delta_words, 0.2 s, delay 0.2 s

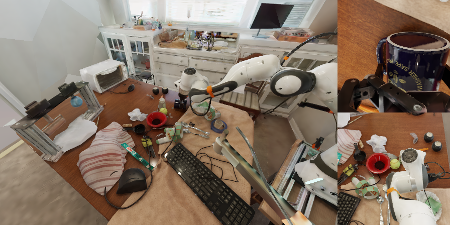R 97 633 795, -8 95 30, -13 29 -95, 88. Camera 677, 0 68 74, 100 0 0

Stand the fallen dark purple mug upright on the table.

R left 6 down 14 away 8 tipleft 1 close 23
